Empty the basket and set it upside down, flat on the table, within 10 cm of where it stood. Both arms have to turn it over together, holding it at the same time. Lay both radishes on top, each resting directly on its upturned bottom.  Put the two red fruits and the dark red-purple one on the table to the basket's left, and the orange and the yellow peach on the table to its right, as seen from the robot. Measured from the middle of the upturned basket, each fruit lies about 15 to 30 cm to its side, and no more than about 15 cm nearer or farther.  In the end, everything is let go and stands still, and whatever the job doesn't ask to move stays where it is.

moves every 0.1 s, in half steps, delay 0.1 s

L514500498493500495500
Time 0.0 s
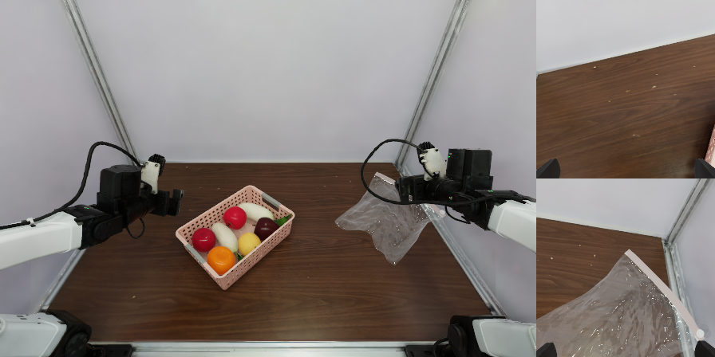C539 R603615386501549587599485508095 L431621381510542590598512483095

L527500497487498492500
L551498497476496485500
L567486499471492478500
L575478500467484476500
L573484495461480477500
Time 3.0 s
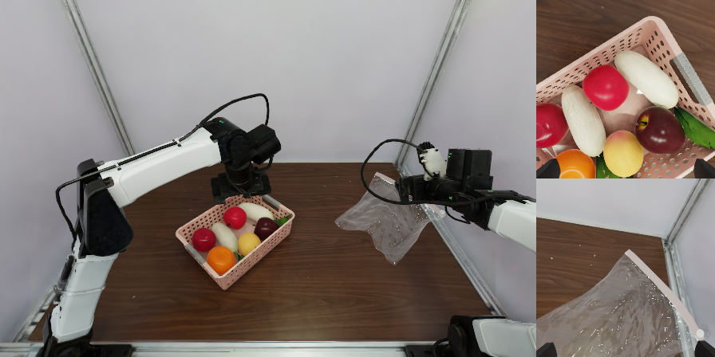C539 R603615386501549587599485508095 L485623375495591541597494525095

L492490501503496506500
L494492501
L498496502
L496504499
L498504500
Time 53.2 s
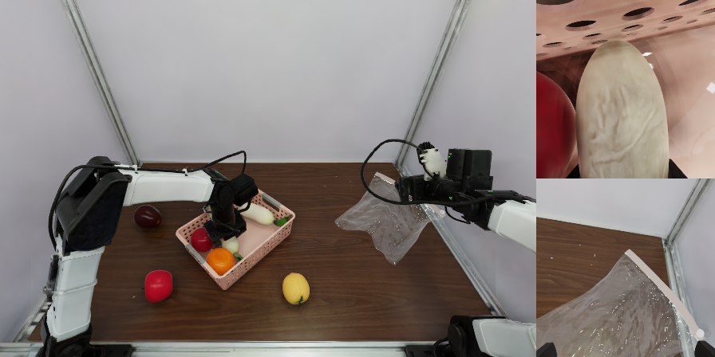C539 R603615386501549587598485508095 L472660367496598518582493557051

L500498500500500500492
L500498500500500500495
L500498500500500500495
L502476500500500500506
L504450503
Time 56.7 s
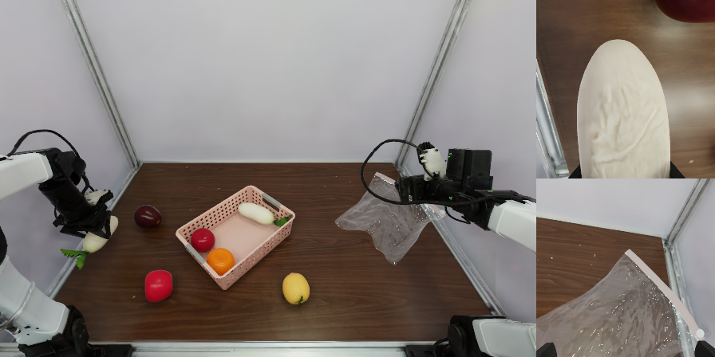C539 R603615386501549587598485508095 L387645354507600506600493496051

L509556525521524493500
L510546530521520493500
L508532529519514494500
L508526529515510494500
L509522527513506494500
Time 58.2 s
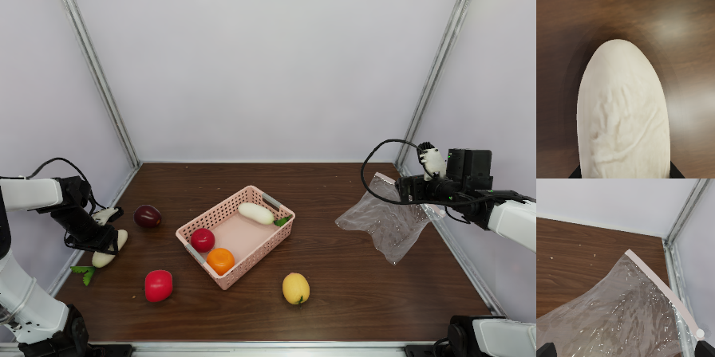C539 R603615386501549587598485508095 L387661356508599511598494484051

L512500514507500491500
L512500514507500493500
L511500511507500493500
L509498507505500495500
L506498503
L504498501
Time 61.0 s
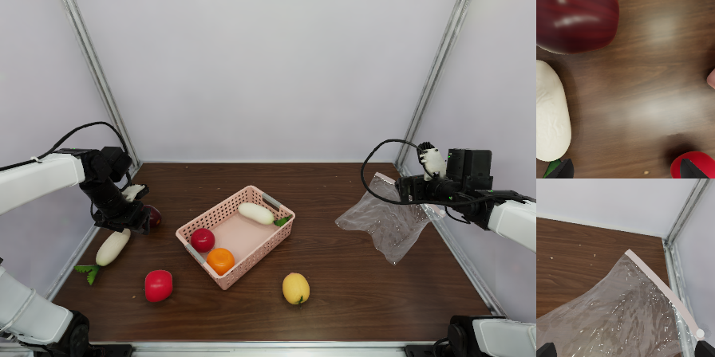C539 R603615386501549587598485508095 L413640358507599512599495488076

L566468517502478516500
L553478515500484512500
L549482512500480514500
L549482512500478514500
L566474517502478516500
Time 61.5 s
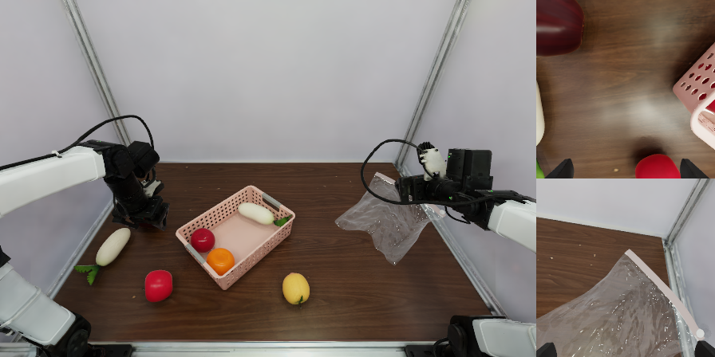C539 R603615386501549587598485508095 L426636359501599511600500495076

L554478515502484512500
L549480512500482514500
L549480510500480516500
L567476515502480518500
L553482511502486514500
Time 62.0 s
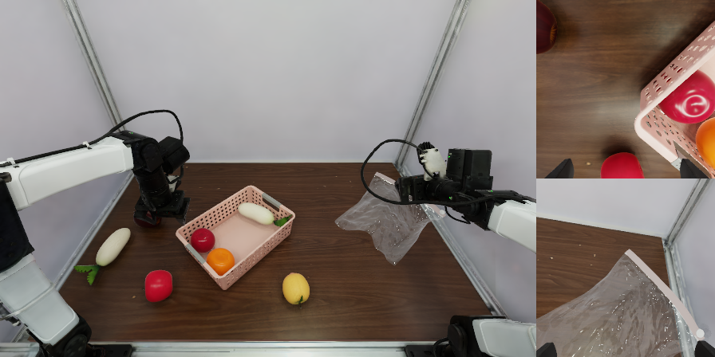C539 R603615386501549587598485508095 L441633361496599510600504500076

L547482508502484514500
L539480509502482516500
L547476514504484517500
L549482510502488514500
L528488504502488514500
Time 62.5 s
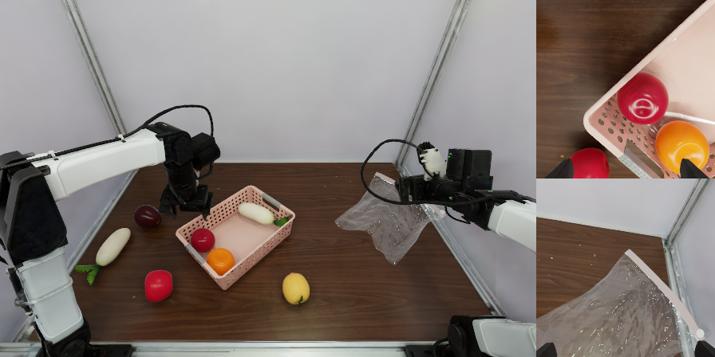C539 R603615386501549587598485508095 L454631363492599510600507506076

L514488504502488514500
L509488505502490514500
L513488506504494513500
L513490506504494513500
L509490505502496512500
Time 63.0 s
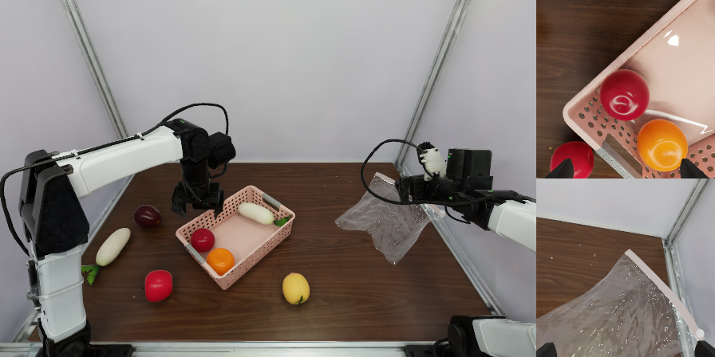C539 R603615386501549587598485508095 L459630363489599508599510510076

L509490507505496511500
L509490507505496511500
L507492505505496511500
L503492506505498511500
L497494508505498511500
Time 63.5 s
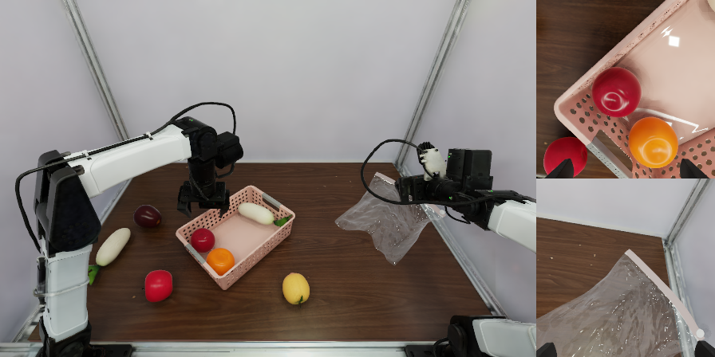C539 R603615386501549587598485508095 L462629363488599508599511512076

L493494507505498511500
L493494507505500509500
L495494507505500509500
L495496507505500509500
L495496507505500509500
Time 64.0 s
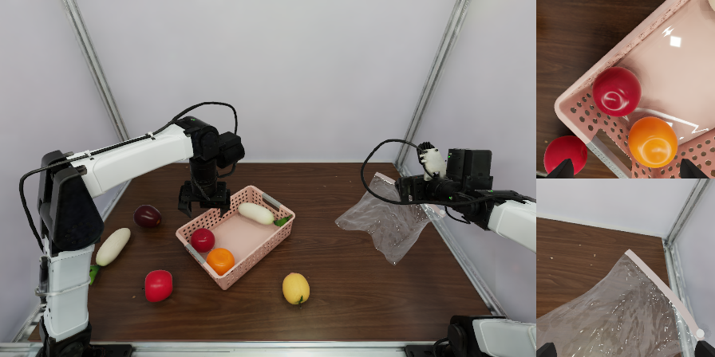C539 R603615386501549587598485508095 L462629363487599508598512513076

L496498503503500506500
L496498501
hold
hold
hold
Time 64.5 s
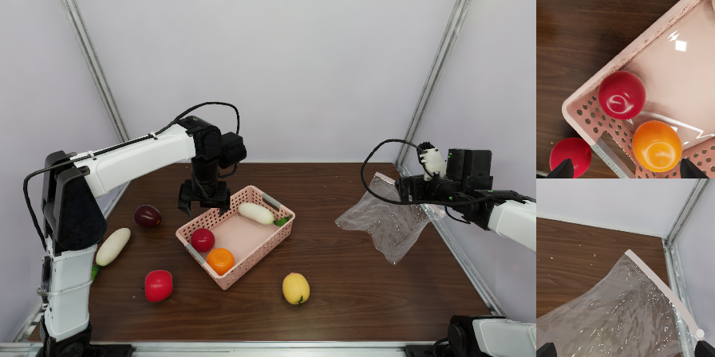C539 R603615386501549587598485508095 L461628364483598510598515513076

hold
hold
L498520500500500498514
L494538499500500498514
L488564498500500498509
L484576500
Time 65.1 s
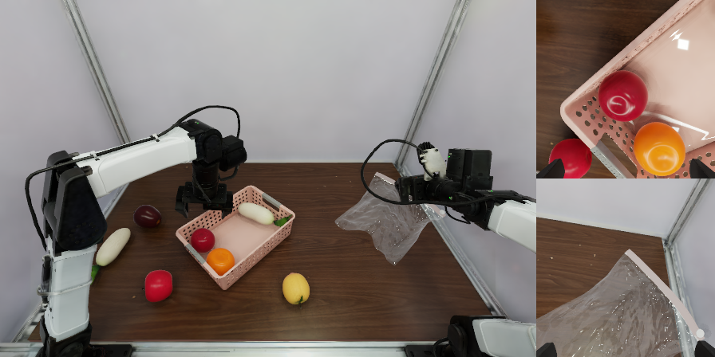C539 R603615386501549587598485508095 L460634363481598507597518513089

L487574508505500493500
L492564517509500489500
L497538522511502489500
L497532520509502489500
L498528518509502489500
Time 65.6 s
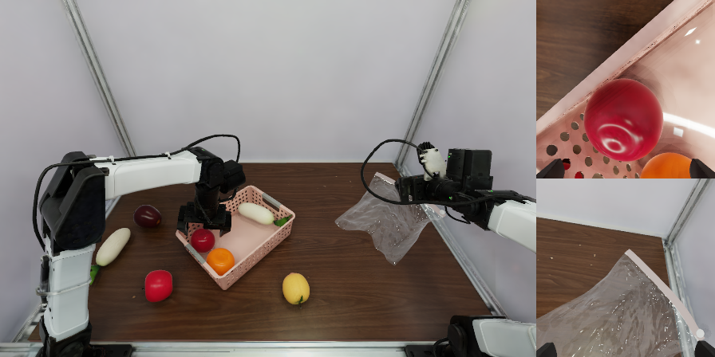C539 R603615386501549587598485508095 L458648363480598506597519513089

L490534513507502493500
L489530511505502493500
L492524511505502493500
L495520509505504495500
L493518507505504495500
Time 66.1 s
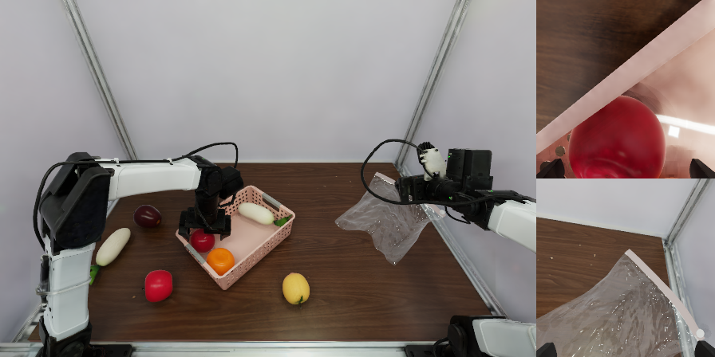C539 R603615386501549587598485508095 L457654364482598508598517514089

L491520505
L490520503
L490520503
L488516502
L488512500
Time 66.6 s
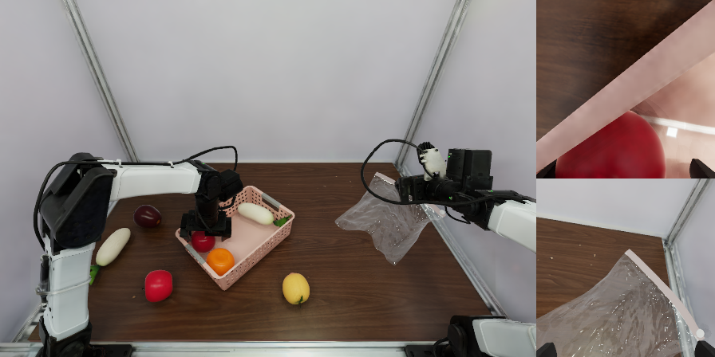C539 R603615386501549587598485508095 L457657365483598510598515513089

L488510498
L486508498
L486508498
L488506496
L492500497
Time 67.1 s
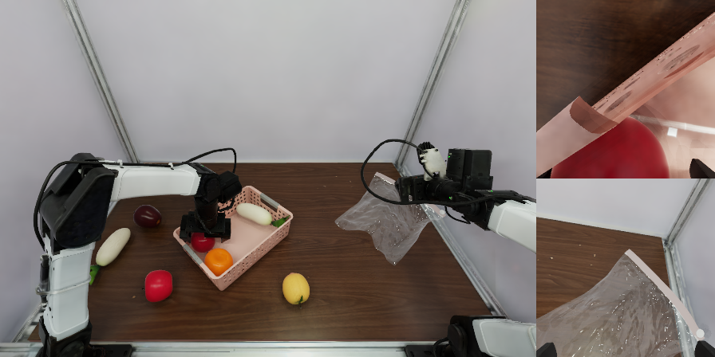C539 R603615386501549587598485508095 L456659365483598509598516513089

L500494498
L502490500
L502490500
L502492500
L502494498
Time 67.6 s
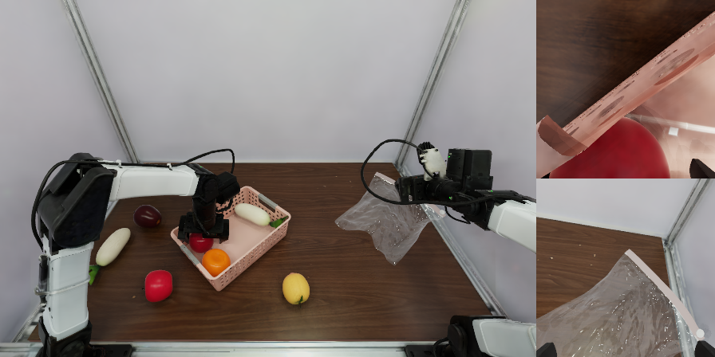C539 R603615386501549587598485508095 L455658365483598510598515512089

hold
hold
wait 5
L502500500500498500495
L502500500500498500495
L502500500500500500492
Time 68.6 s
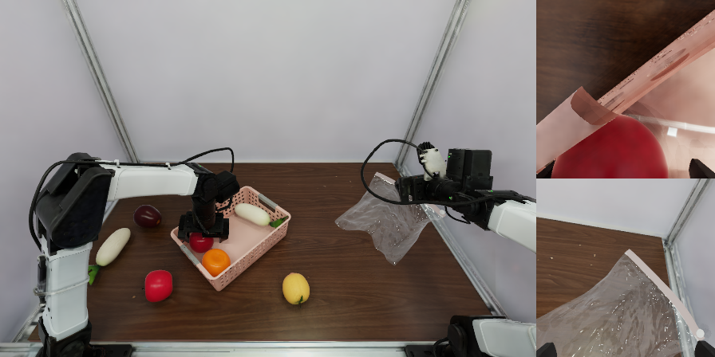C539 R603615386501549587598485508095 L456658365484598510598515512087

L502500500500500500492
L502500502500498500492
L502500502500498500492
L500500502500498500492
L502500502500500500492
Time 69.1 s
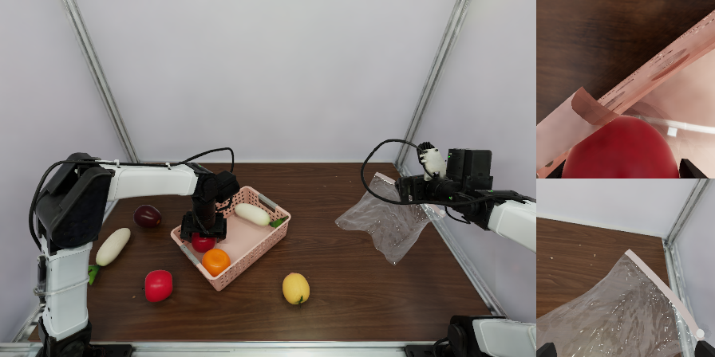C539 R603615386501549587598485508095 L456658365484598510598515512073

L502500502500500500492
L502500500500500500492
L502500502500500500492
L502500502500500500492
L500500502500500500495
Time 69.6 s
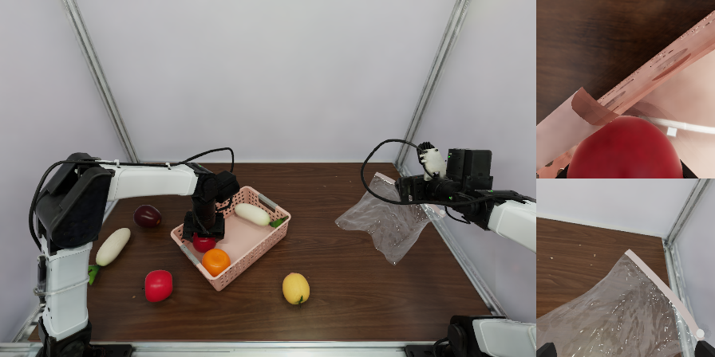C539 R603615386501549587598485508095 L456658365484598510598515513064

L502500500500500500495
L502476500500500500506
L504452501
L506410503500496500500
L506380499498494502500
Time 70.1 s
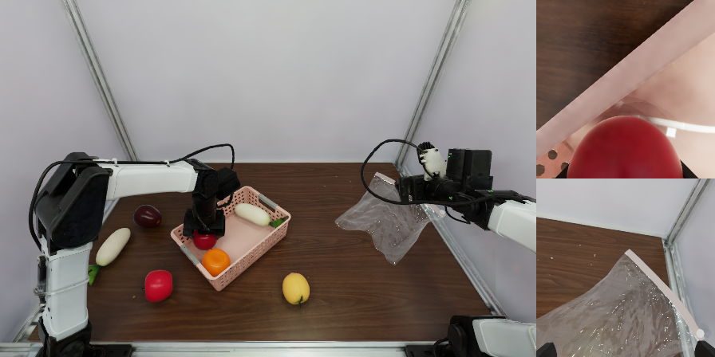C539 R603615386501549587598485508095 L457653367485598511598514513064

L488366502498490502500
L469366502496488503500
L436418508491488507500
L415460519489488509500
L401500529487488510500
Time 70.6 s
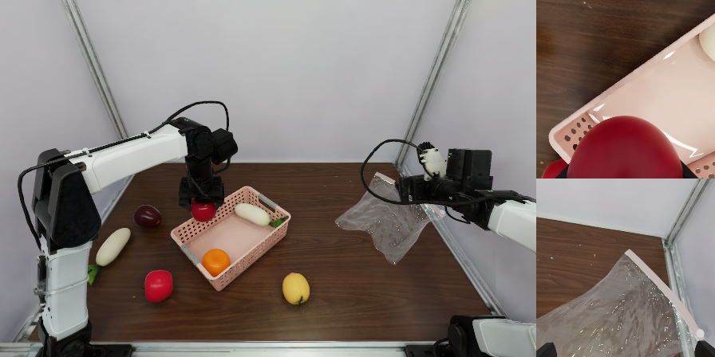C539 R603615386501549587598485508095 L454630372487598513597510521064

L407514536489494509500
L420518544493498505500
L425524549496500503500
L451524538
L459542537496502501500
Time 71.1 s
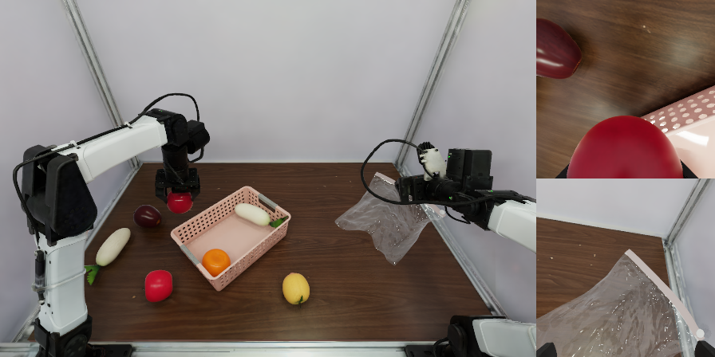C539 R603615386501549587598485508095 L438630378483598507595514529064

L465558540500502502500
L462572543500500500500
L468594530498498502500
L477604519498498502500
L494600511498500502500
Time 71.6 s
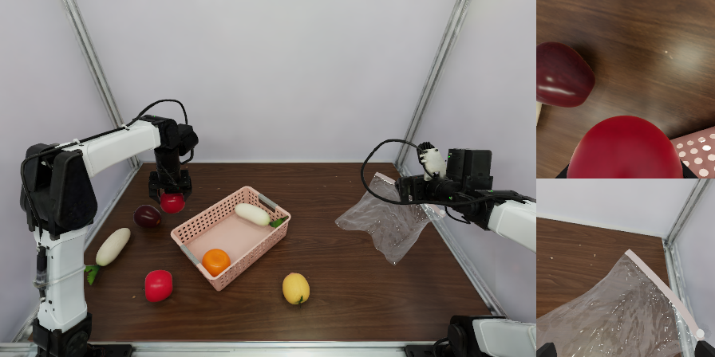C539 R603615386501549587598485508095 L429640384482598506593515533064

L503588510500500500500
L504566513
L503558508
L501554504
L500554500
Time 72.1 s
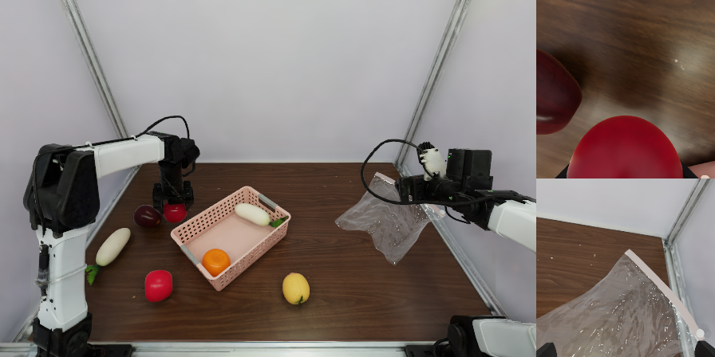C539 R603615386501549587598485508095 L430649385483598507593514533064

L498554498
L498550498
L498548498
L499548496
L499546494
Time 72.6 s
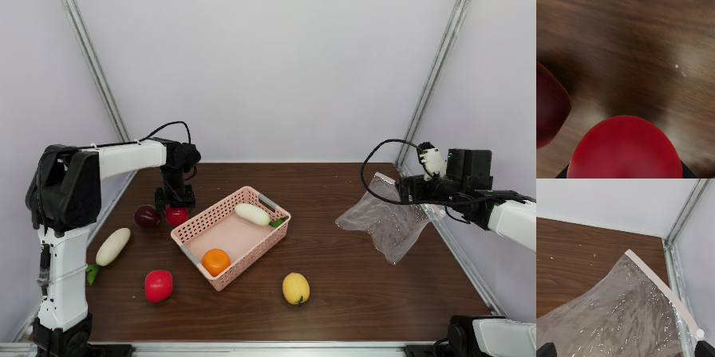C539 R603615386501549587598485508095 L430653386483598507593514533064

L499542494
L499536494
L497532494
L497530492
L497530490
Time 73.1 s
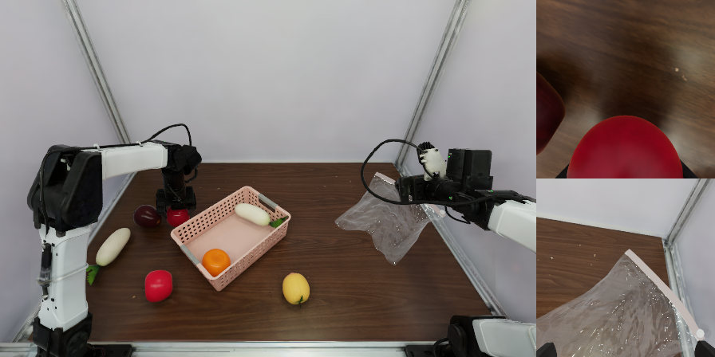C539 R603615386501549587598485508095 L430655386483598508593513533064

L497526490
L499516496
L500506500
hold
hold
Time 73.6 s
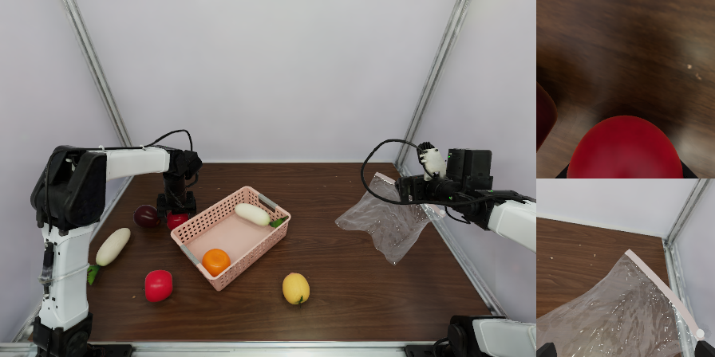C539 R603615386501549587598485508095 L430659385482598506593515533064

hold
hold
L498498498500500500526
L498498498500500500526
L498498498500500500519
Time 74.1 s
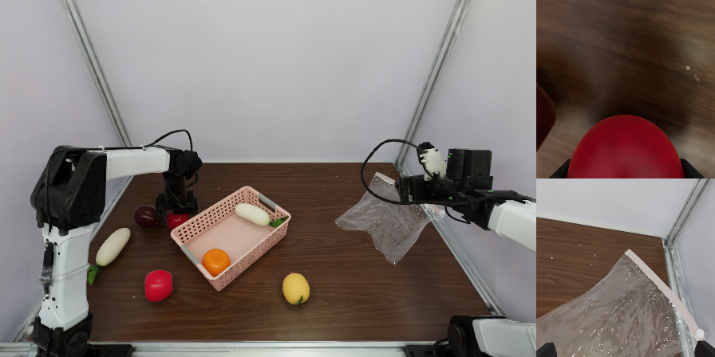C539 R603615386501549587598485508095 L430659385482598505593515533089

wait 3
L504474501
L508450501
L518412498
L528376500
L540378485501512496500
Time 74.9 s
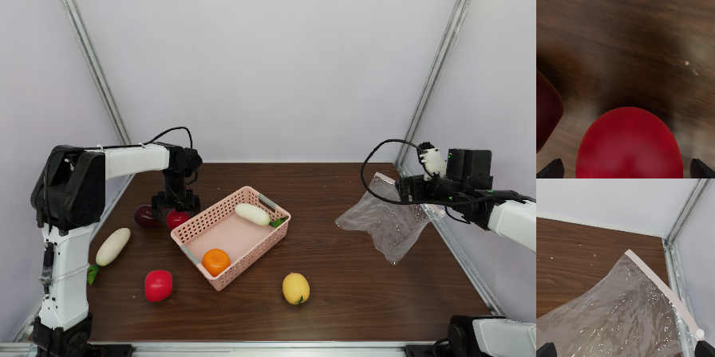C539 R603615386501549587598485508095 L431652386482598505594515532090

L543398465495524493500
L541428445489534492500
L542442443487542490500
L547448448490548487500
L549450448490550485500
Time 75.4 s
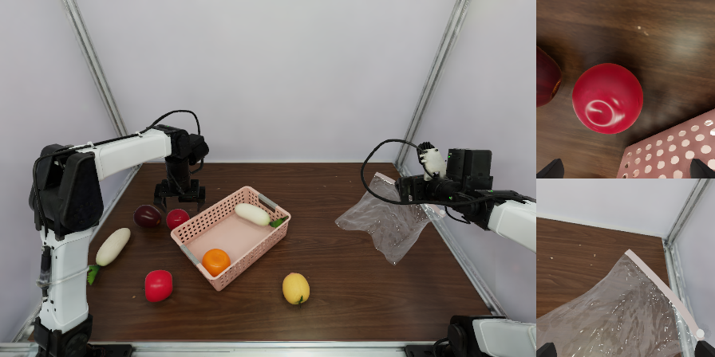C539 R603615386500549587598485508095 L439642379487599502598512514090

L549454446490552485500
L550458444490552485500
L550462442490554485500
L548464440490554485500
L546466439490554485500
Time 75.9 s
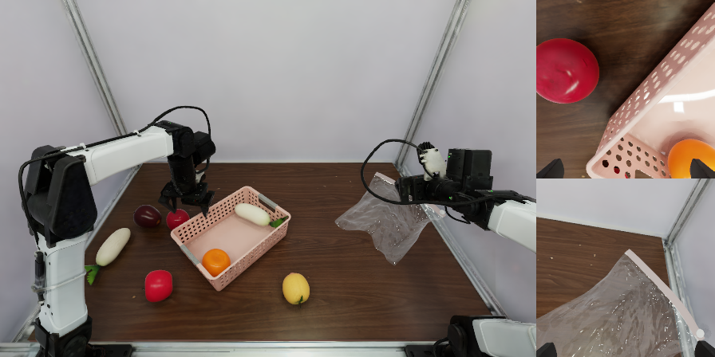C539 R603615386500549587598485508095 L449637371496600499598504483090

L546466439490552483500
L546466439490552483500
L548468438490552483500
L549468436490554483500
L546468439490552483500
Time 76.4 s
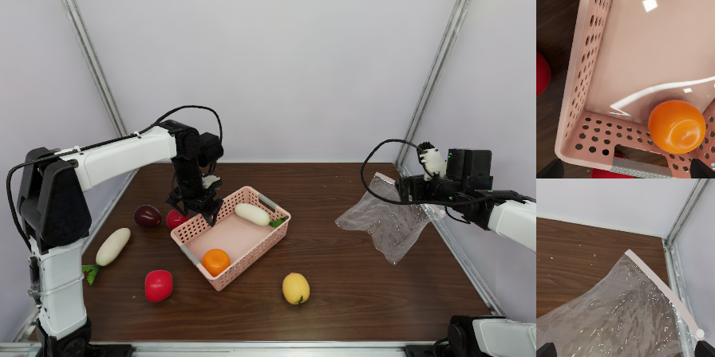C539 R603615386500549587598485508095 L457634363503600495590495457090

L533470452492538485500
L528470459494534487500
L525470465496528487500
L524468467498528488500
L526466469498524486500
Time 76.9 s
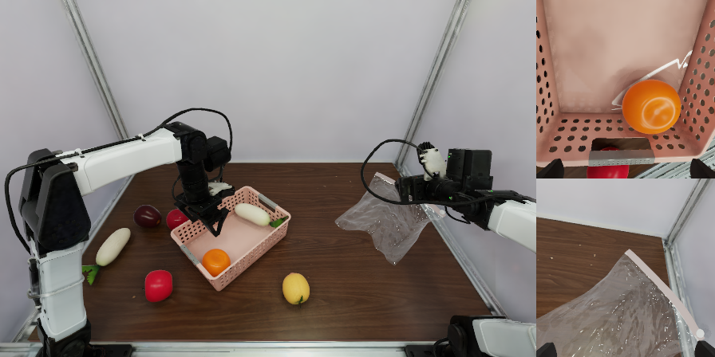C539 R603615386500549587598485508095 L463633355506599488577487437090

L519466476500518488500
L519466478500516488500
L519466480502516488500
L521464479502518488500
L521464479502518486500
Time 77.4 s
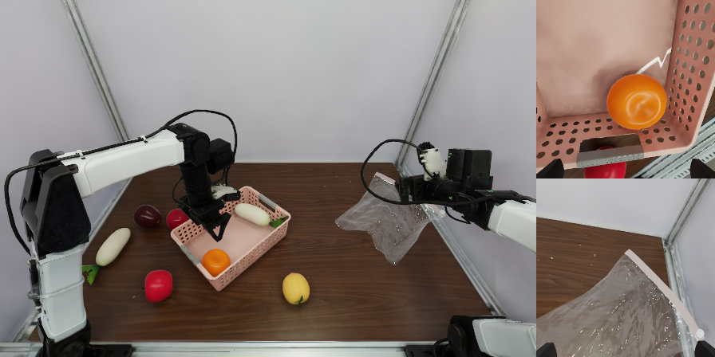C539 R603615386500549587598485508095 L465633353507599485571484431090

L518464482502514488500
L514464488502508488500
L511466491503506490500
L511466493503504490500
L511466495503504490500
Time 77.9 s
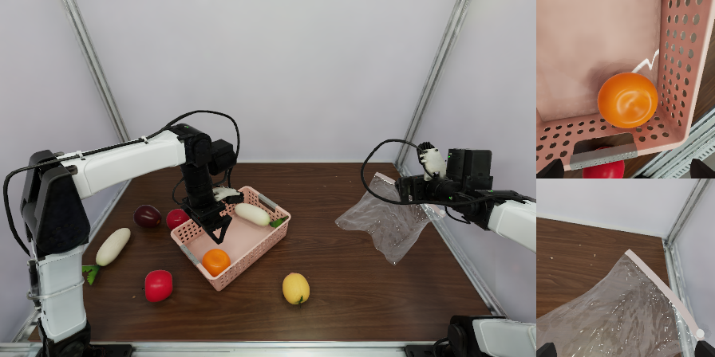C539 R603615386500549587598485508095 L467632351508598484567482428090

L509466495503504490500
L509470495503502492500
L505480495
L503492496
hold
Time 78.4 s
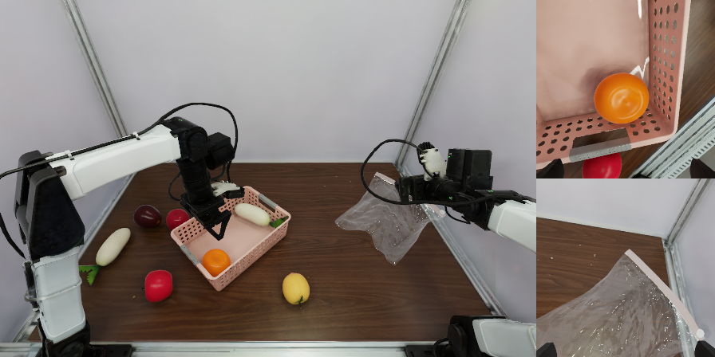C539 R603615386500549587598485508095 L468627350512598485565481426090

L500506502
L499506504
L499506504
L499506504
L500506502
L499506504
L499506504
L500506502
L502506502
L500506502
L500506502
L500506502
L500506500
L500504500
hold
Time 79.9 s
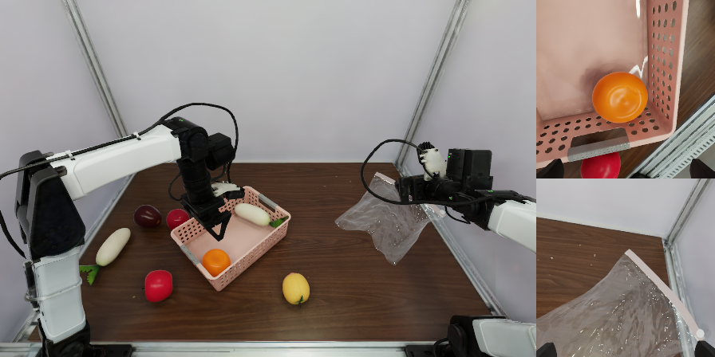C539 R603615386500549587598485508095 L468628350512598484565481427090

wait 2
L496518497500500500505
L493538493500498500505
L488564486
L486578484
L499574490507498495500
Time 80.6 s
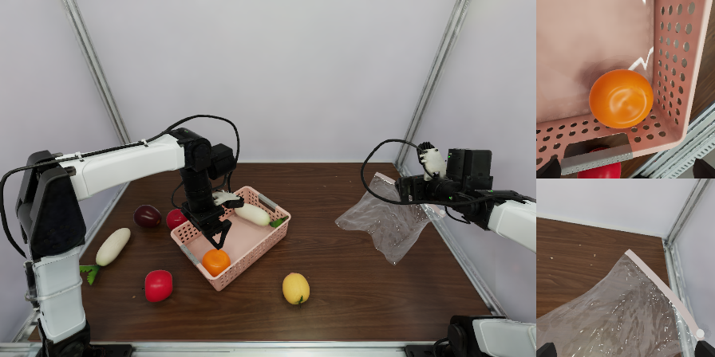C539 R603615386500549587598485508095 L466638347507598479566480428094

L511564495511498489500
L516538504513498490500
L518532502513498490500
L518528500511498489500
L515532496509500493500
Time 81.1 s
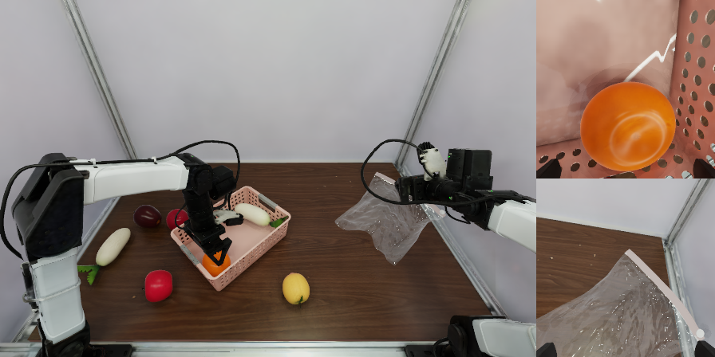C539 R603615386500549587598485508095 L466650346509598482566480428094

L511526495507500495500
L512520498507500495500
L509520495505498495500
L503522492
L503522492
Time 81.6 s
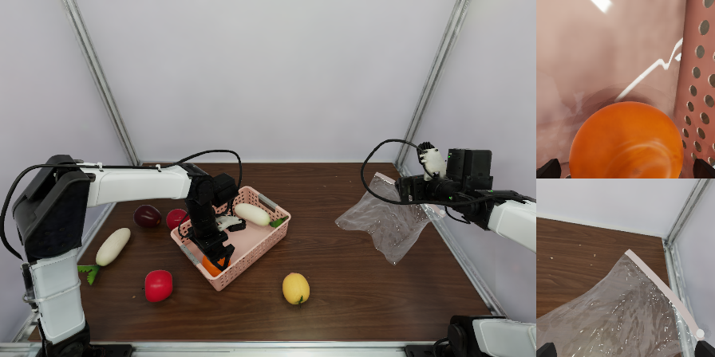C539 R603615386500549587598485508095 L467655346511598484566481427094

L505520493
L505520491
L504520488
L502516488
L501512490
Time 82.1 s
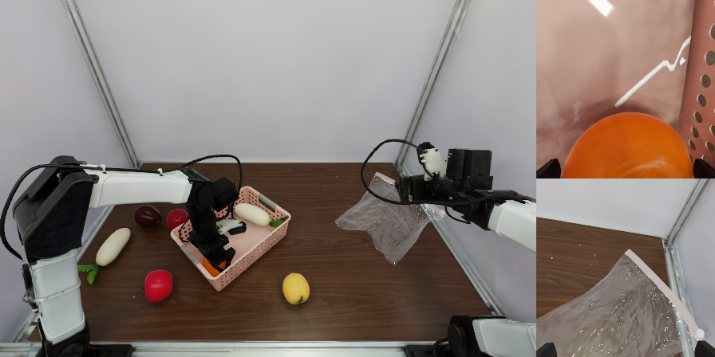C539 R603615386500549587598485508095 L468657346512598485566481427094

L501508492
L499508490
L499508490
L497508490
L499506490
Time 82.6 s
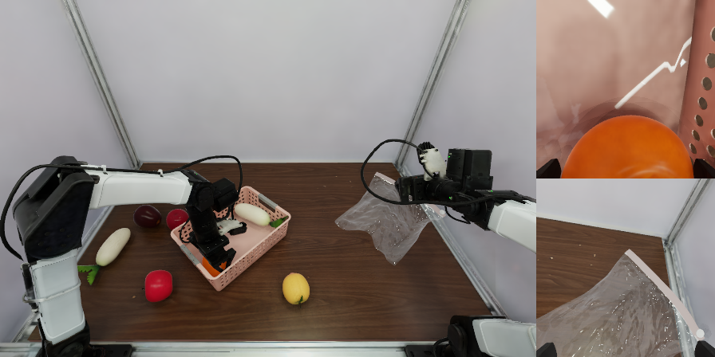C539 R603615386500549587598485508095 L468658346512598485566481428094

L499504492
hold
hold
hold
L502496500
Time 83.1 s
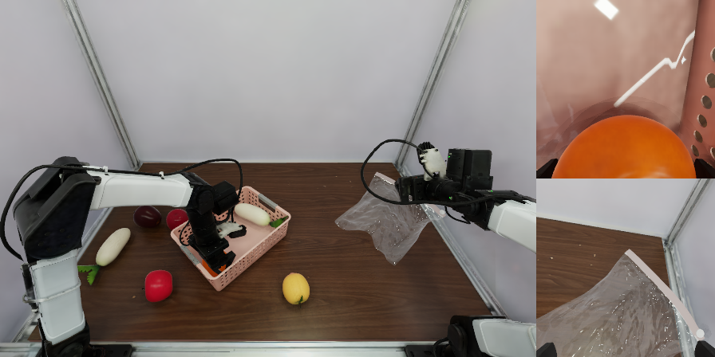C539 R603615386500549587598485508095 L468659345512598484566480428094

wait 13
L500498502500500500495
L500498502500500500495
L500498502500500500492
L500498502502500500492
L500498502502500500492
L500498502502500500492
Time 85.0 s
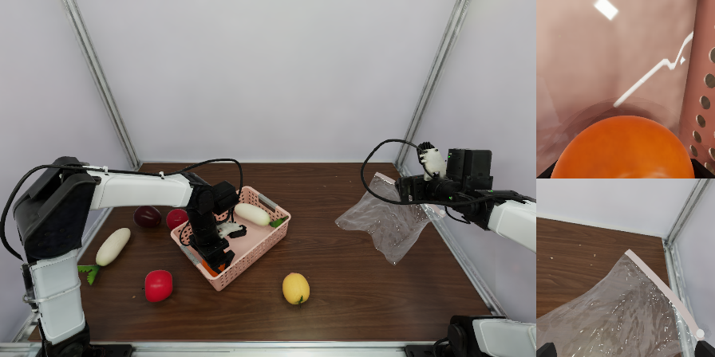C539 R603615386500549587598485508095 L468659345512598484566480428082

L500498502500500500492
L500500502500500500492
L500500502500500500492
L500500502500500500492
L500500502500500500495
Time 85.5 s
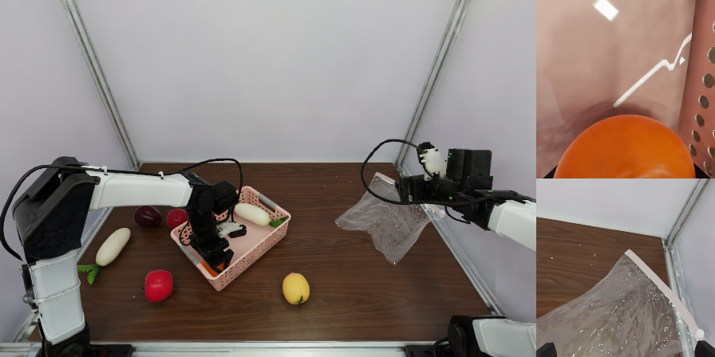C539 R603615386500549587598485508095 L468658345512598485566480428077

L500500502500500500495
L501474504500500500506
L503448506
L505406511504498497500
L503374510507496495500
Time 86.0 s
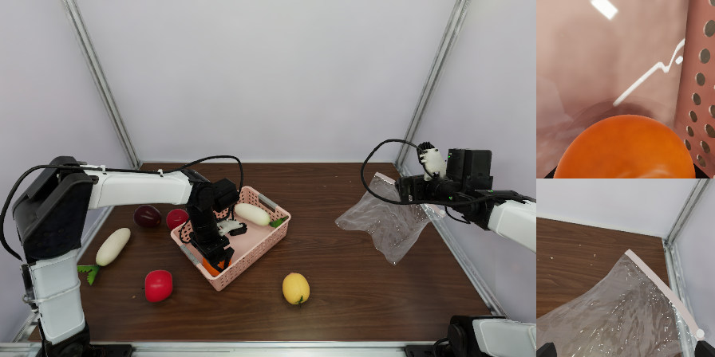C539 R603615386500549587598485508095 L469654346513598485566481428077

L514360504509494493500
L524360501507492491500
L547408494505490495500
L566456488501492496500
L578492486498492498500
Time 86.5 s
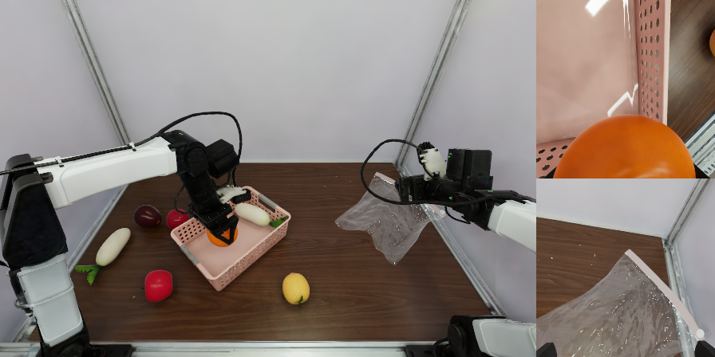C539 R603615386500549587598485508095 L477628348523597495566481428077

L557514495496492501500
L564524504496490501500
L571524509498488498500
L593518512503490492500
L578518508503492494500
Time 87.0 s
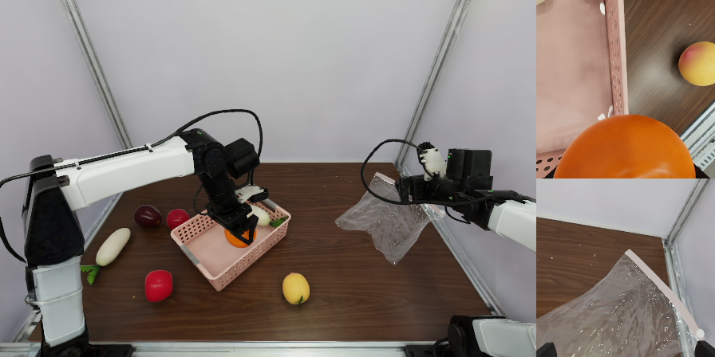C539 R603615386500549587598485508095 L488628346524597495568479430077

L581518511503492492500
L584518517505490493500
L600518519506490489500
L581522515505492493500
L581524513505492493500
